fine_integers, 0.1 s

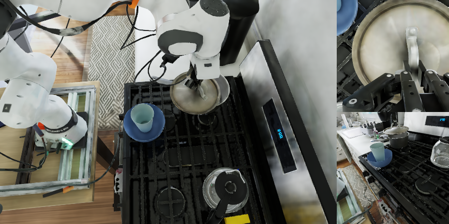R 541 28 238, 1 3 -100, 70 71 3, 14. Camera 395 -406 905, 5 45 -89, 100 -9 0
54125,2775,23791,-11893,-29062,-454,1446

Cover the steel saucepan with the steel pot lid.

55075,3102,23246,-12186,-28961,-14,33
